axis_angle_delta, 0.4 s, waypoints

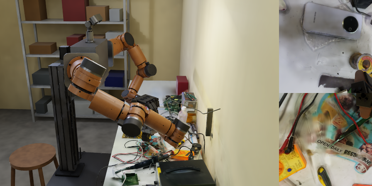R 327 -183 58, -5 13 -99, -15 -98 -12, 54, tips -95 -73 150, -106 -128 153, -82 -147 151, -37 -90 43, -19 -109 35. L 294 75 77, 2 -25 -97, 99 -9 4, 83, tips -94 67 155, -126 153 153, -102 173 152, -37 91 42, -18 109 35. Camera 435 -1776 951, -10 93 -34, 99 11 0

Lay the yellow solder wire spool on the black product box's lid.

right position: 0.0 0.0 0.0; rotation: -0.76 0.45 0.47 0.1; gripper: 5.3; ring: 0.0 0.0 0.0; little: 0.0 0.0 -0.1
left position: -0.2 -0.8 -4.6; rotation: -0.03 0.87 -0.49 4.5; gripper: 8.3; thumb: 0.0 0.1 0.0; index: 0.0 0.0 0.0; middle: 0.0 0.0 0.0; ring: 0.0 0.0 0.0; little: 0.0 0.0 0.0
